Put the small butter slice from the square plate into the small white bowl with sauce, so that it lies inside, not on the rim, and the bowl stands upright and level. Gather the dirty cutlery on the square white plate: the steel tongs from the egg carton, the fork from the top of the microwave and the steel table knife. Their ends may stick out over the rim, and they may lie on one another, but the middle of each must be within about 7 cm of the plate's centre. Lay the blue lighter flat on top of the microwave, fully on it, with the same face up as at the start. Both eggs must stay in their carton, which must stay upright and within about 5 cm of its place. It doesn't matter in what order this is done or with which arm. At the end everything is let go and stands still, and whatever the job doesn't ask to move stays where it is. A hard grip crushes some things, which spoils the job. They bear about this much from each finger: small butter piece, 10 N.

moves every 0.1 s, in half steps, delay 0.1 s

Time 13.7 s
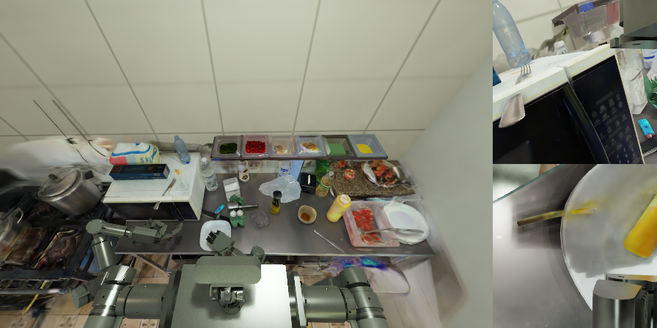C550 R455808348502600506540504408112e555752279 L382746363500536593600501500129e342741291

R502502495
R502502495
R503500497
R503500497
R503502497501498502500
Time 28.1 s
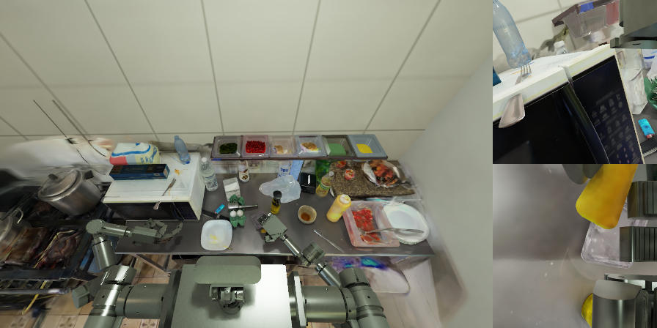C550 R526788368488598516514518403023e609758270 L382746363500536593600501500129e342741291

R524498508502508499500
R526498507502508499500
R528498506500508500500
R526496507500508500500
R524498508500508500500
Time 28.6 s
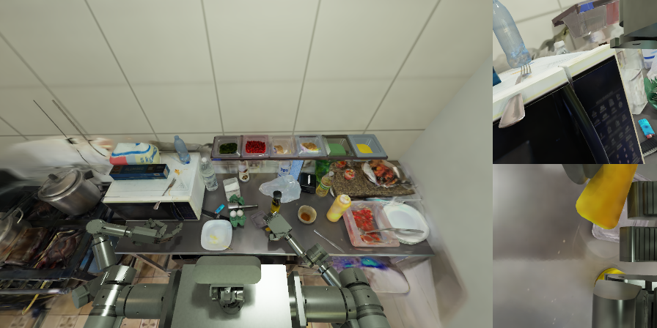C550 R533787370490598517507518402023e609758266 L382746363500536593600501500129e342741291

R524498508500508500500
R526498507500506500500
R526498507500506500500
R525496510500508500500
R524496508500508500500
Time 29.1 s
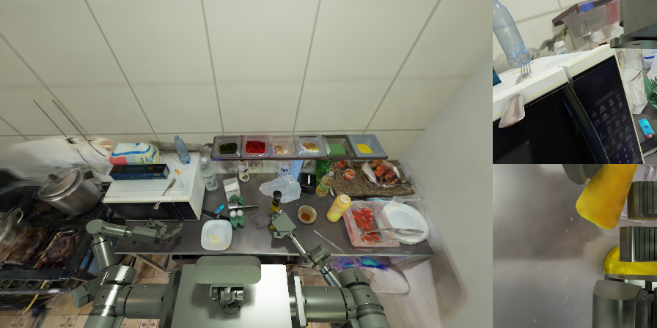C550 R540787372491598518501518402023e609758263 L382746363500536593600501500129e342741291

R526498507500508500500
R526498507500508500500
R527498509502508499500
R524498508502508499500
R526498507500508500500
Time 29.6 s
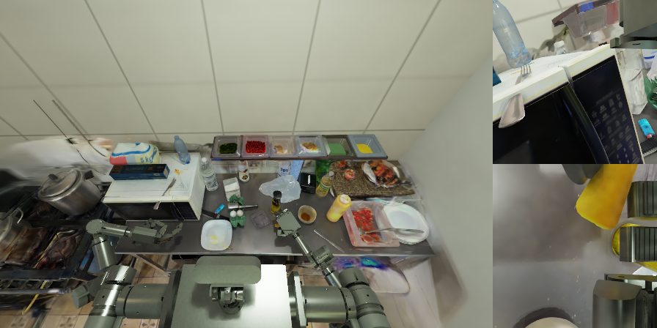C550 R548786375493598519493519402023e608758261 L382746363500536593600501500129e342741291

R526498507500506500500e505498496
R527496509500506500500
R527496509500508500500
R526498507500508500500
R526498507502508499500
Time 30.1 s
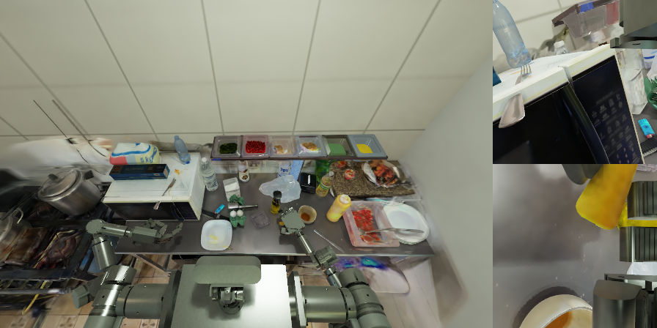C550 R555785377494598520487519403023e607757259 L382746363500536593600501500129e342741291

R524498508502508499500
R524498508500508500500
R525500510500508500500
R525502510500508500500
R525502510500506500500
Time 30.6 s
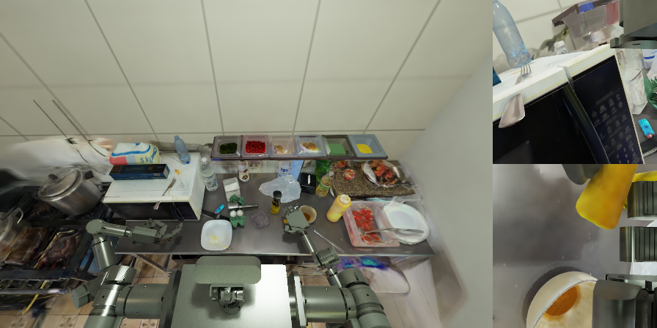C550 R562785379496598521479520404023e605758257 L382746363500536593600501500129e342741291

R525502510500506500500
R525502510500508500500
R526502511500508500500
R524502512500508500500
R523504510500506500500
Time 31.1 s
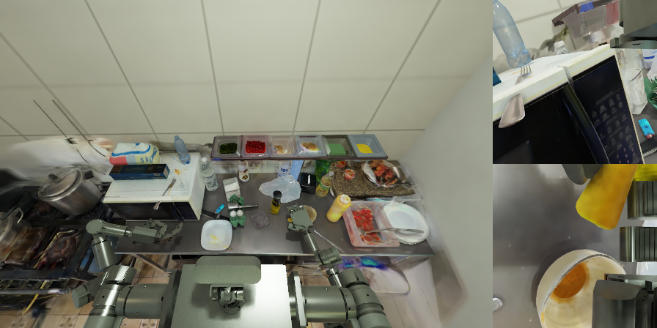C550 R569786382497598521472519406023e603758257 L382746363500536593600501500129e342741291

R523504510500506500500
R523504510502508499500
R524504512502508499500
R523506510500506500500
R523504510500506500500
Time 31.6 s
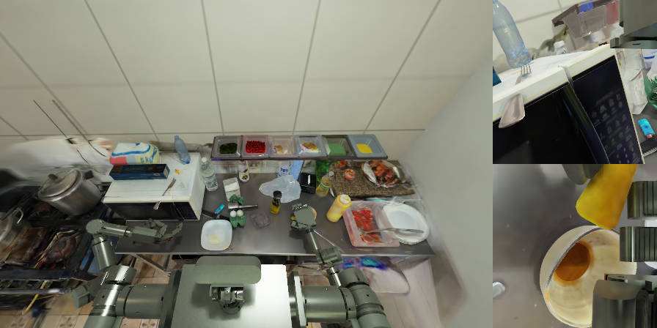C550 R575787384499598521466520408023e600758258 L382746363500536593600501500129e342741291

R524504512500508500500
R524506512500508500500
R523506510500506500500
R523504510500506500500
R524504512500508500500
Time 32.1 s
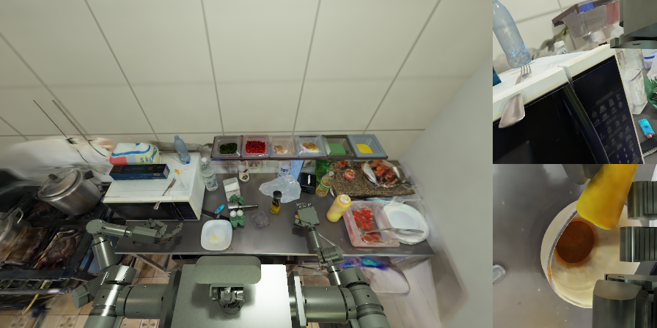C550 R582788387500598521460520410023e598759259 L382746363500536593600501500129e342741291

R524504512500508500500
R523504510500506500500
R521506509500506500500
R519504510500506500500
R516504509500506500500
